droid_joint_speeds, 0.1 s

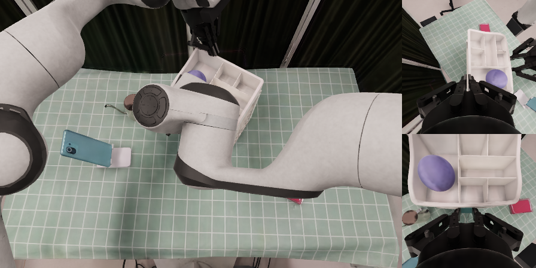R joints -56 34 87 -135 -73 123 64, 496 -53 182, 35 -22 -91, -52 -85 0, 29. L joints 12 62 -66 -58 31 97 40, 668 -95 261, -19 -34 -92, -85 53 -2, 5. Camera 175 -64 878, 37 0 -93, 1 -100 0

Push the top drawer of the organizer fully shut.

[-0.08, 0.12, 0.12, -0.03, 0.33, -0.03, -0.12, 1.00, 0.02, -0.01, 0.00, -0.04, 0.00, 0.04, -0.05, 1.00]
